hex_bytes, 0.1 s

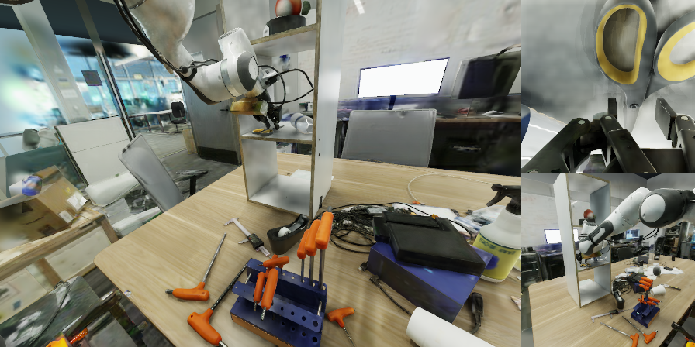R 37 145 765, 32 84 44, -80 -1 60, 38. Camera 479, -4 42 91, 100 8 0

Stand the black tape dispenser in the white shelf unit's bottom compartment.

7FA7F07847F87D47FF8A8
